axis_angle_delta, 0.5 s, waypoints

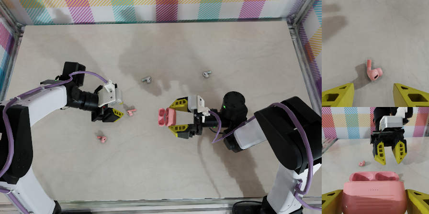R 287 -39 104, 8 99 -7, 100 -9 -1, 60. L 350 131 49, 6 -76 -65, -100 -9 1, 40. Camera -6 2 812, 42 -1 -91, -3 -100 -1

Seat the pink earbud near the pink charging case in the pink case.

right position: 0.0 0.0 0.0; rotation: -0.07 -1.00 -0.06 0.2; gripper: 2.0
left position: 0.2 -2.3 -3.5; rotation: 0.22 0.25 -0.94 1.8; gripper: 4.0
